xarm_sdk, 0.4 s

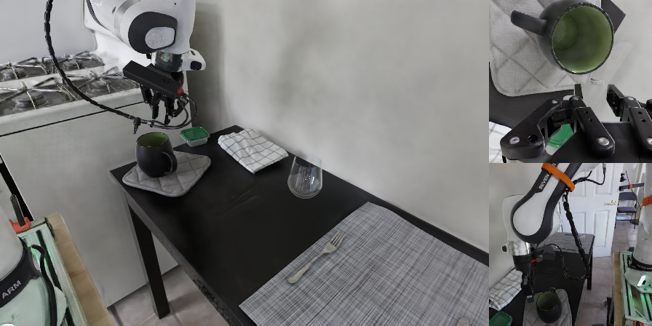R 430 315 161, -10 32 -94, -50 80 33, 32. Camera 109 -438 507, 54 65 -54, 77 -64 0
arm.set_servo_cartesian([430.2, 314.7, 161.1, 160.9, 4.6, -149.6])
arm.set_gripper_position(323)

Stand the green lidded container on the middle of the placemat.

arm.set_servo_cartesian([498.3, 314.3, 158.2, 146.9, 4.6, -163.9])
arm.set_gripper_position(325)
